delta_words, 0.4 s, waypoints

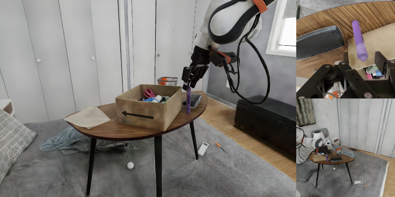R 164 186 714, -25 93 27, -74 0 -68, 48. Camera 304, -1 31 95, 100 3 0

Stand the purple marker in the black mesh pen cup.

R down 7 near 1 tipaway 0 open 1
